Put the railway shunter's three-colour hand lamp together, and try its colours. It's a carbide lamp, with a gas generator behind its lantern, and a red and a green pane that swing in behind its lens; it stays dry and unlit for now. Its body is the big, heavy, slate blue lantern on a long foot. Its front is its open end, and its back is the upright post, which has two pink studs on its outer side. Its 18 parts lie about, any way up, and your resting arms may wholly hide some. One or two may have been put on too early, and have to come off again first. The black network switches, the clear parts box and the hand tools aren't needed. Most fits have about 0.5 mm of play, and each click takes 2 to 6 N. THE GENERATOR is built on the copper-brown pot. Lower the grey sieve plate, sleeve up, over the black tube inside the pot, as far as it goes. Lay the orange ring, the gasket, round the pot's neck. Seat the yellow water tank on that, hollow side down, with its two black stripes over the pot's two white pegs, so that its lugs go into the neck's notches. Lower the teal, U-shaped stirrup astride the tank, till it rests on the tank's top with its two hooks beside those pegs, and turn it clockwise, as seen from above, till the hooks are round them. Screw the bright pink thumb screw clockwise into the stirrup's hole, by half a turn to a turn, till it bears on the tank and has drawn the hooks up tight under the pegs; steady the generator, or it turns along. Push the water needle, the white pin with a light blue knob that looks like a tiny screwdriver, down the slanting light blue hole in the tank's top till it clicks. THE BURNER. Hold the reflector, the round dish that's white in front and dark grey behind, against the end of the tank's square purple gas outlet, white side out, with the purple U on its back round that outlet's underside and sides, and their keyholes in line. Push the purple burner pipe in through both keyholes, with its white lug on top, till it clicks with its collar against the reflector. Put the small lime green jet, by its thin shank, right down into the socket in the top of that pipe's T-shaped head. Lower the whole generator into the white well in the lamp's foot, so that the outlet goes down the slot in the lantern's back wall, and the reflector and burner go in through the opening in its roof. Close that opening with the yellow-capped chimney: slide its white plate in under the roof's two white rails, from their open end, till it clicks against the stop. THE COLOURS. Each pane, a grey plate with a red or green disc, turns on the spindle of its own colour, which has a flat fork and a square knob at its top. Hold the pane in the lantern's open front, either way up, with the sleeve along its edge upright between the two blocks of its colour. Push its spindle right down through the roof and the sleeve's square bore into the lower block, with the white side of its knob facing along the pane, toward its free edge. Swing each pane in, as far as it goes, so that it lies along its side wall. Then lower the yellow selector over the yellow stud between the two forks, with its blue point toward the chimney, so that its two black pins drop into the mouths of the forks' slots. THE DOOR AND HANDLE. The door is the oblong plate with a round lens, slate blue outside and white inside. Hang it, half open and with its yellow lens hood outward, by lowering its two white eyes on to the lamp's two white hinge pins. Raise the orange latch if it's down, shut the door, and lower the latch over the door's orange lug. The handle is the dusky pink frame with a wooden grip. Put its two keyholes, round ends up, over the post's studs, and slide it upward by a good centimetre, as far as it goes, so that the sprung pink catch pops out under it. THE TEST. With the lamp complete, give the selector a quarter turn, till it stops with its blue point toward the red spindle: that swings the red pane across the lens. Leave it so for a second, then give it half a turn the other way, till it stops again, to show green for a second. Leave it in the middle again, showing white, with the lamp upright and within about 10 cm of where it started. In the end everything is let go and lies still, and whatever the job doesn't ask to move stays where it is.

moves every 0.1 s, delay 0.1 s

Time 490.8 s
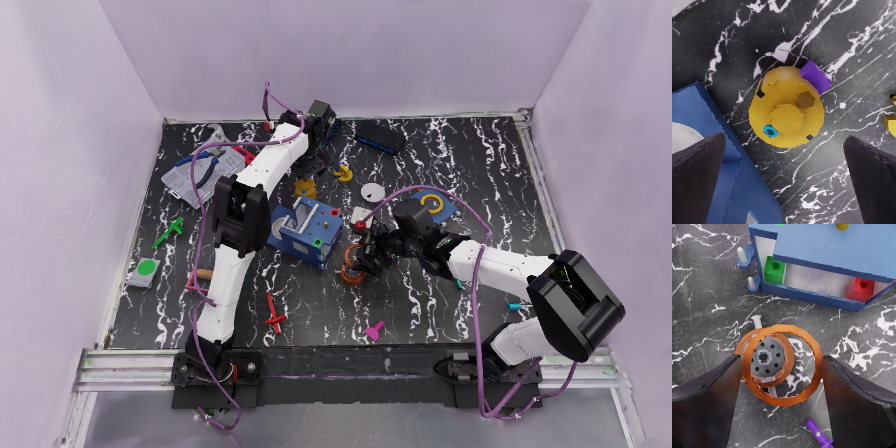C560 R506725352419552526527496596059 L473726415474591532577499564086

R490508484499479507490
R491504487499483507490
R491502490499486507490
R491500491499489507490
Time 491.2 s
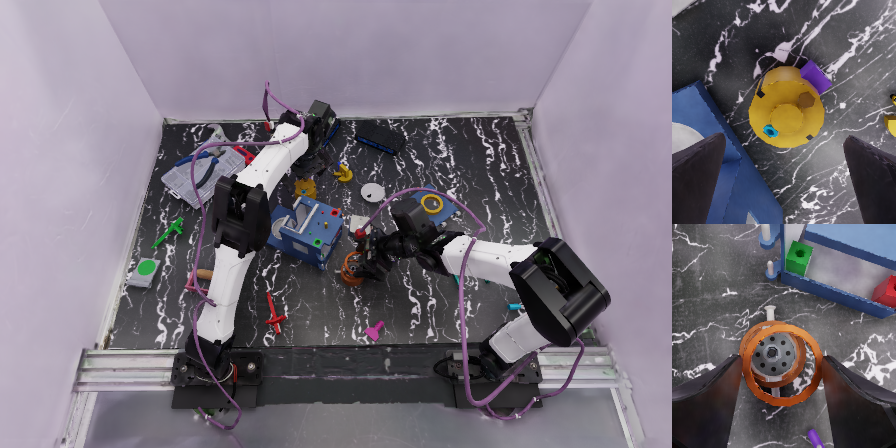C560 R506730350417553515515497599059 L473726415474591532577499564086

R490500492499491508490
R491500492499492508490
R492501492499492508490
R493501490498492507490
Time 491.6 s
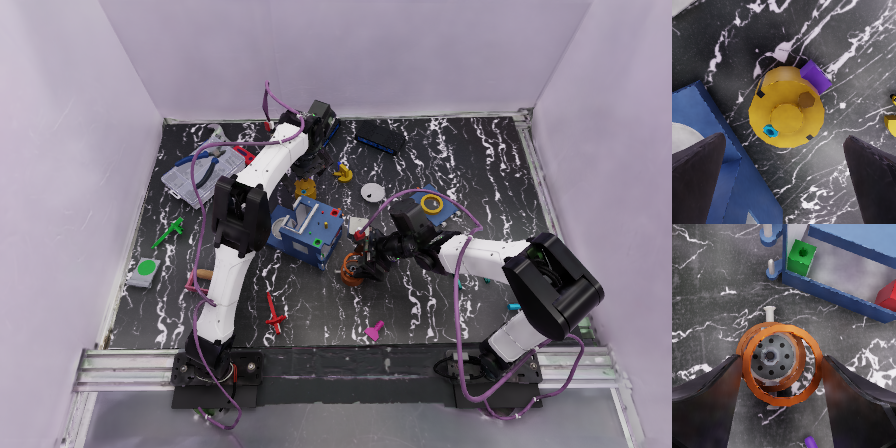C560 R505732351416553513512496599059 L473726415474591532577499564086

R494500490498493506490
R495498489498493506490
R495498489497493506490
R495498489497493506490
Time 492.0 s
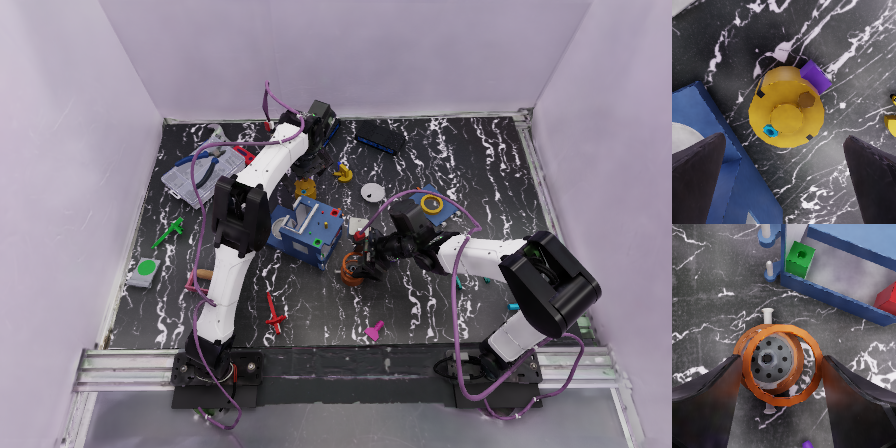C560 R505732351415552513512495599059 L473726415474591532577499564086

R495498489497493506490
R496498489497494505490
R497498490497495504490
R497498493498496503490
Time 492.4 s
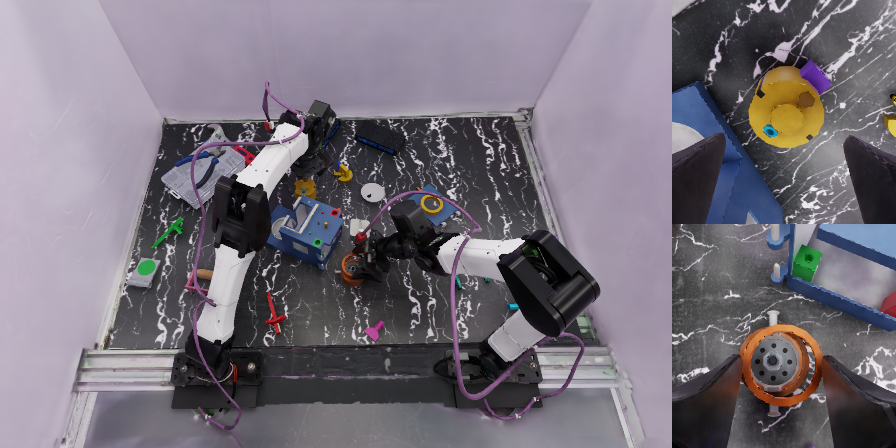C560 R504732350414550510509496600059 L473726415474591532577499564086

R498498495499497502490
R499499498
hold
hold
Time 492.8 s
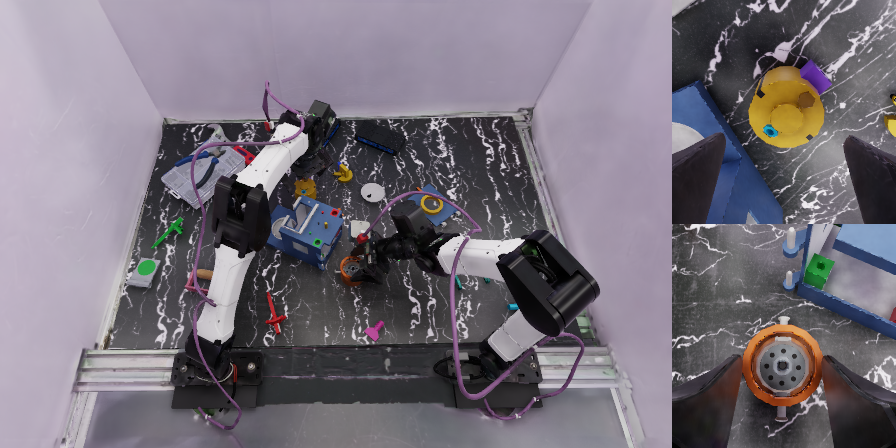C560 R503732348412547506506498600059 L473726415474591532577499564086

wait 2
R500501500500500498490
R499500499500500497490
R499501499499500497490
R499501500
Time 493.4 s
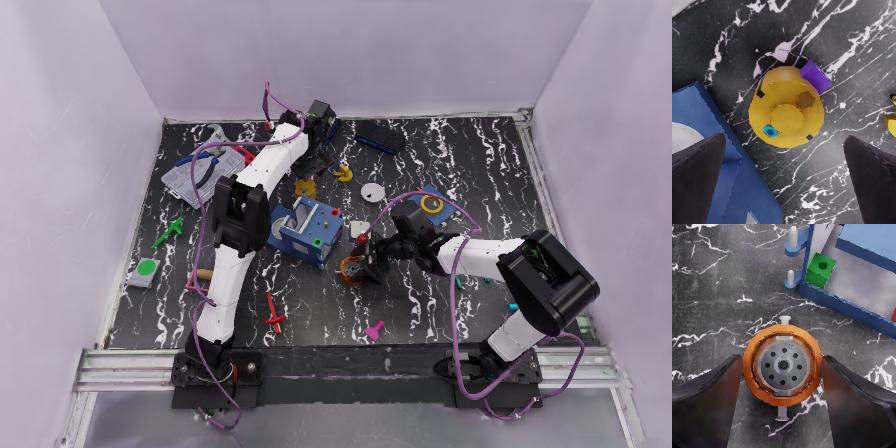C560 R503732348412548505505498600059 L473726415474591532577499564086

R499500502
R498499503
R498500503
R498500503
R498501503
R498501503
R498502503
R498502503
